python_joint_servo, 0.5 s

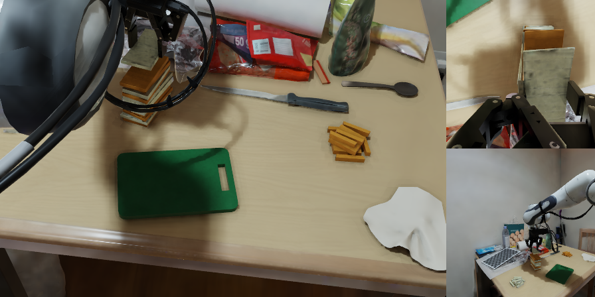R joints -3 49 -2 -68 2 119 11, 762 -63 139, 2 -1 -100, 28 96 0, 49. Camera 22 -199 743, 66 -1 -75, 7 -99 8
arm.servo_j([-0.055, 0.856, -0.040, -1.195, 0.036, 2.069, 0.191])
arm.gripper.move(0.049)

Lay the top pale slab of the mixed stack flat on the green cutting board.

arm.servo_j([-0.060, 0.850, -0.037, -1.182, 0.039, 2.023, 0.187])
arm.gripper.move(0.034)
